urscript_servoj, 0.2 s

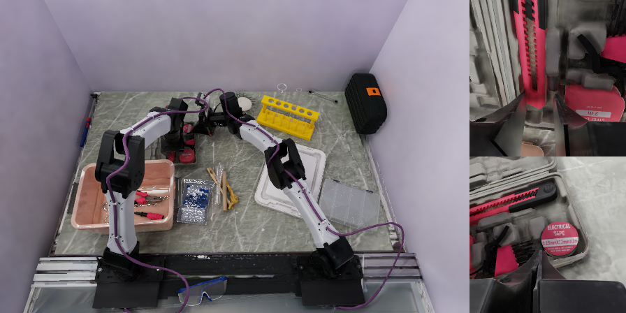R joints 30 166 140 -2 -52 -12, 519 142 39, 9 96 -28, 98 -13 -16, 0. L joints -16 123 91 -46 -13 -19, 414 216 30, 26 16 -95, 10 -98 -14, 29. Camera -166 9 965, 52 -3 -86, -2 -100 2
servoj([0.5211, 2.8891, 2.4507, -0.0340, -0.9048, -0.2109]) # right
rq_move(255) # right
servoj([-0.2763, 2.1509, 1.5877, -0.7997, -0.2324, -0.3374]) # left
rq_move(171) # left

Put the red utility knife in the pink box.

servoj([0.5216, 2.8992, 2.4660, -0.0637, -0.8994, -0.2118]) # right
servoj([-0.2707, 2.1364, 1.5954, -0.8478, -0.2220, -0.3248]) # left
